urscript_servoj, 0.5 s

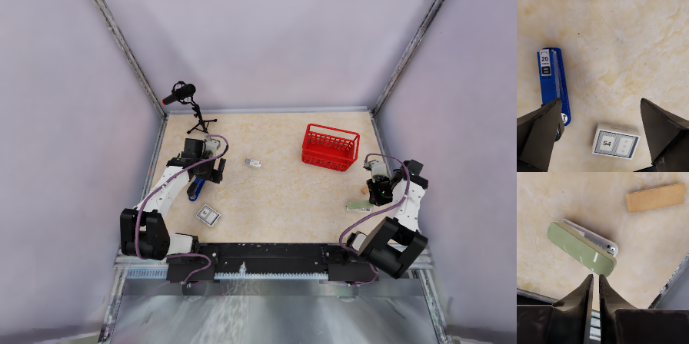R joints -35 67 49 -57 -20 -53, 192 -401 108, 37 15 -92, 36 -93 -1, 7. L joints -8 76 54 -36 8 10, 305 244 123, 49 -21 -84, -36 -93 2, 87. Camera -159 18 973, 49 3 -87, 0 -100 -3
servoj([-0.6091, 1.1734, 0.8484, -1.0029, -0.3417, -0.9301]) # right
rq_move(235) # right
servoj([-0.1479, 1.3352, 0.9487, -0.6207, 0.1333, 0.1662]) # left
rq_move(4) # left

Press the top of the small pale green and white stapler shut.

servoj([-0.6072, 1.1940, 0.7584, -0.8659, -0.3358, -0.9129]) # right
rq_move(233) # right
servoj([-0.3087, 1.4980, 1.0594, -0.5061, 0.0128, -0.0094]) # left
rq_move(1) # left
